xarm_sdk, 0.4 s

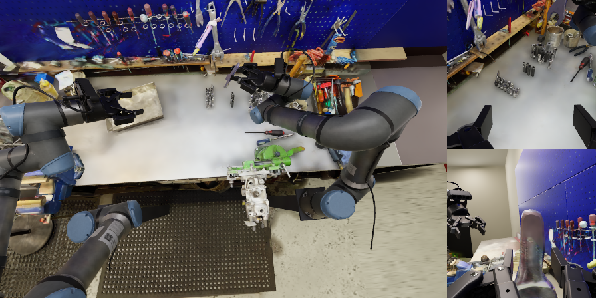R 527 -118 404, 21 96 19, 98 -19 -8, 42. L 422 246 405, 42 -72 -54, -85 -53 4, 80. Camera 68 -29 995, 26 -4 -96, -8 -100 2
right.set_servo_cartesian([527.4, -118.2, 404.1, -22.4, -78.4, -79.2])
right.set_gripper_position(404)
left.set_servo_cartesian([422.3, 245.8, 404.5, 175.4, -56.9, -54.2])
left.set_gripper_position(780)

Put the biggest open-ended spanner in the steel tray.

right.set_servo_cartesian([477.4, -4.4, 389.1, -5.2, -78.0, -78.1])
right.set_gripper_position(13)
left.set_servo_cartesian([439.8, 137.7, 385.1, 178.7, -65.3, -74.6])
left.set_gripper_position(778)
